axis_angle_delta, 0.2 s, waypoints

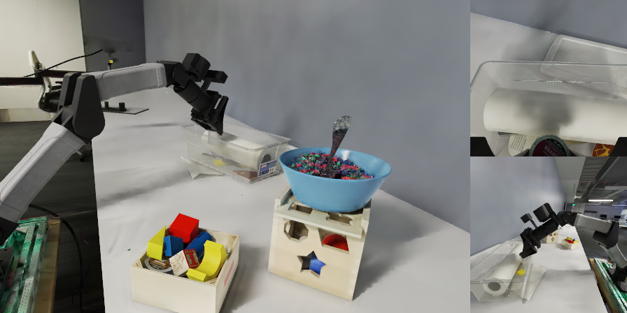R 567 246 127, 74 30 -60, 38 -93 0, 46. Camera 213 -621 361, 42 85 -32, 90 -43 5

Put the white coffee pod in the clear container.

position: 1.0 0.1 -1.0; rotation: 0.18 -0.35 -0.92 1.5; gripper: 0.2
